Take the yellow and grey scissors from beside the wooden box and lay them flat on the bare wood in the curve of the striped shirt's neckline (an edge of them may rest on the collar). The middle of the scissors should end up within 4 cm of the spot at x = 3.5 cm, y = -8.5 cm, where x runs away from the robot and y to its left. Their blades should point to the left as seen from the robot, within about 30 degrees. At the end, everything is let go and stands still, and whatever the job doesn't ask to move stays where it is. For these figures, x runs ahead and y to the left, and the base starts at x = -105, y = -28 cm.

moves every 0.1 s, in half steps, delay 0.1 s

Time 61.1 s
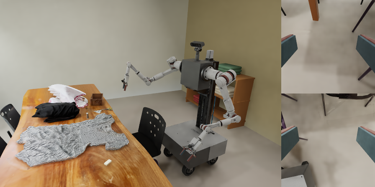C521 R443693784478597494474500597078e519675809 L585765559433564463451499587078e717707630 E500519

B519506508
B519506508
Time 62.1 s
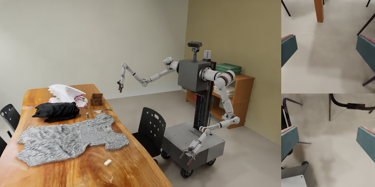C521 R432693767479597493471500596078e507675796 L582765547435564461448499585078e711707623 E500519

B520506508
B519506508
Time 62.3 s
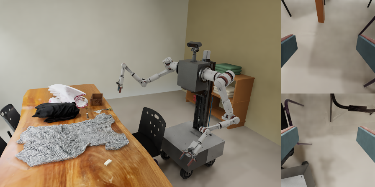C521 R430693764479597493470500595078e505675793 L582765545435564460447499585078e710707622 E500519

B519506508
B519505508
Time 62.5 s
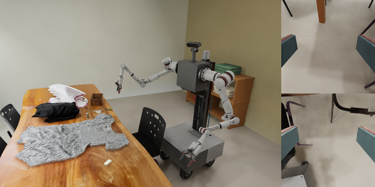C521 R428693760479597493469500595078e502675790 L581765543435564460446499584078e709707621 E500519

B519505508
B519505507
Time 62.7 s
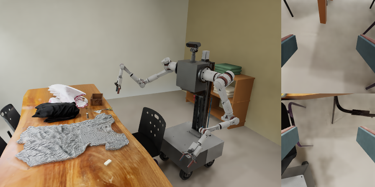C521 R426693757479597493468500595078e500675787 L581765541435564459446499584078e708707620 E500519

B519505507
B519505508
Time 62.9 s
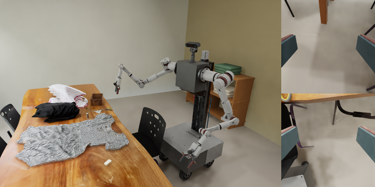C521 R424693753479597493468500595078e498675784 L581765538436564459445499584078e707707618 E500519

B519505508
B520505508
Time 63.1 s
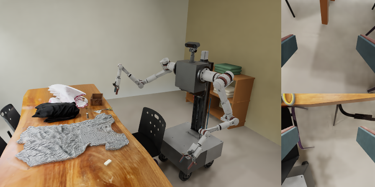C521 R422693750479597493467500594078e496675781 L580765536436564458445499583078e706707617 E500519

B520505508
B520505508
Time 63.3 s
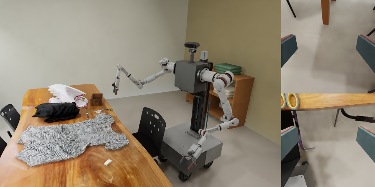C521 R420693747479597492466500594078e493675778 L580765534436564458444499583078e705707616 E500519

B519506508
B519506508
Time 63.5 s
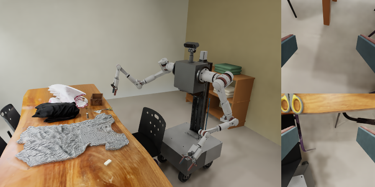C521 R418693743479597492466500594078e491675775 L579765532437564457443499582078e704707614 E500519

B519506508
B519505508
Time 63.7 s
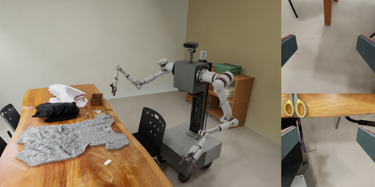C521 R416693739479597492465500594078e489675772 L579765529437564457443499582078e703707613 E500519

B519505508
B519505508
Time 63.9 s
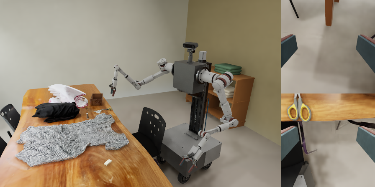C521 R414693736479597492464500593078e487675769 L579765527437564456442499582078e702707612 E500519

B519505508
B519505508
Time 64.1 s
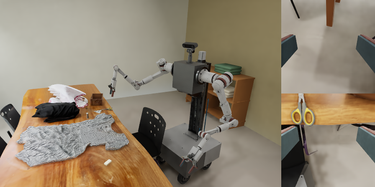C521 R412693732479597492463500593078e485675767 L578765525438564456441499581078e701707610 E500519

B520505508
B520505508
